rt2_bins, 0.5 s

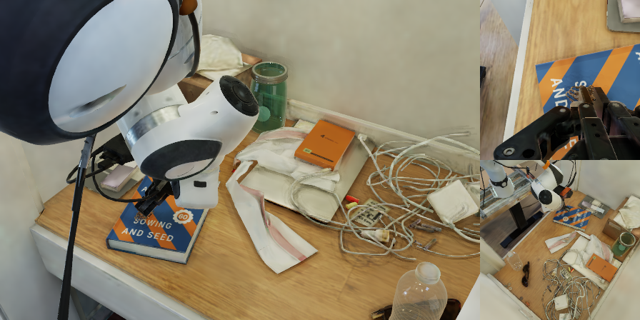R 454 211 78, -16 54 -83, 96 27 -1, 10. Camera 116 -314 662, 59 51 -62, 66 -76 0

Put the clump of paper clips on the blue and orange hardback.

0 128 128 116 128 128 128 254
